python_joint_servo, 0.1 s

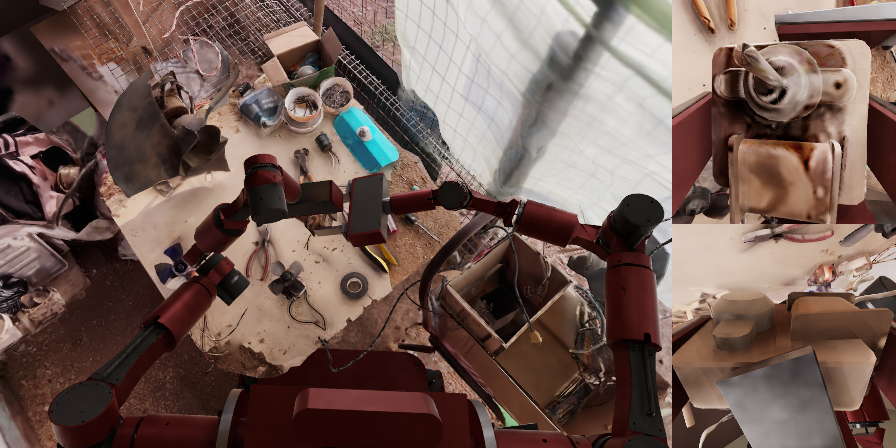R joints -4 79 -9 -78 144 27 129, 470 73 158, -3 91 -41, -98 6 20, 74. L joints -141 -105 133 -106 -41 126 -78, 472 83 157, 12 -32 -94, 1 -95 32, 64. Camera 43 43 1106, 40 0 -92, 4 -100 2
right.servo_j([-0.076, 1.371, -0.159, -1.361, 2.521, 0.475, 2.249])
right.gripper.move(0.074)
left.servo_j([-2.469, -1.838, 2.314, -1.844, -0.724, 2.196, -1.358])
left.gripper.move(0.064)

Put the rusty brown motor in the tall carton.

right.servo_j([-0.076, 1.371, -0.160, -1.363, 2.521, 0.470, 2.249])
right.gripper.move(0.033)
left.servo_j([-2.469, -1.838, 2.314, -1.844, -0.724, 2.196, -1.355])
left.gripper.move(0.024)
